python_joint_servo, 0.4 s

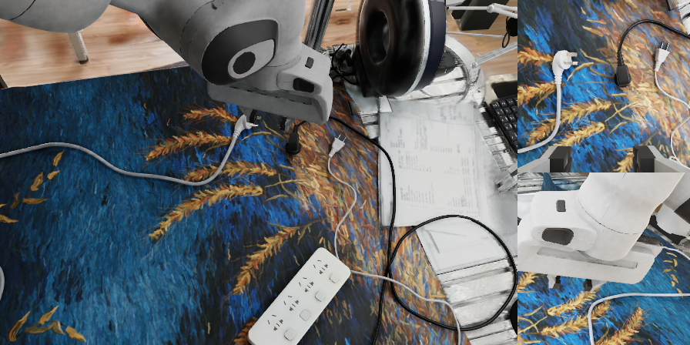R joints 9 35 5 -101 -17 134 11, 647 137 164, 4 -16 -99, 86 -50 11, 45. Camera 481 -280 820, 17 43 -88, 97 -23 8
arm.servo_j([0.158, 0.606, 0.090, -1.762, -0.300, 2.340, 0.189])
arm.gripper.move(0.045)

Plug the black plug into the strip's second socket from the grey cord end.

arm.servo_j([0.176, 0.791, 0.092, -1.523, -0.326, 2.268, 0.105])
arm.gripper.move(0.047)
